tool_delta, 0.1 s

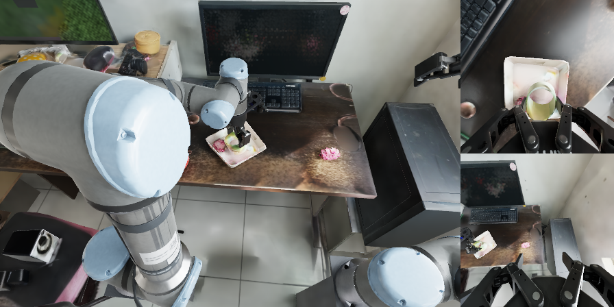R 441 375 430, 6 89 45, 99 -1 -12, 88. L -6 721 554, 0 100 0, 57 0 -82, 67. Camera 790, -3 83 56, 100 4 0

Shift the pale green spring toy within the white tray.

L490506497500500445459
